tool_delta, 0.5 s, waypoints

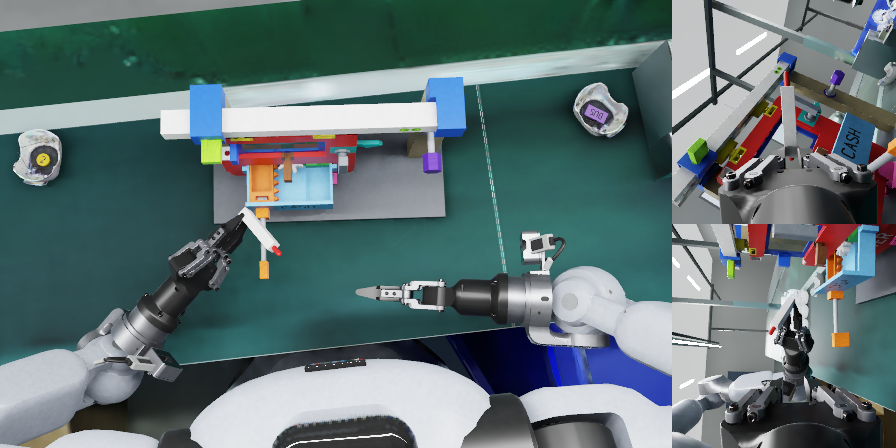R 40 1067 86, -99 15 6, 16 99 7, 24. L -132 1090 189, 67 -22 70, 47 86 -18, 14. Camera 1273, 0 99 17, 100 0 0

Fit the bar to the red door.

R500500499500500500501 L436483496524466458486
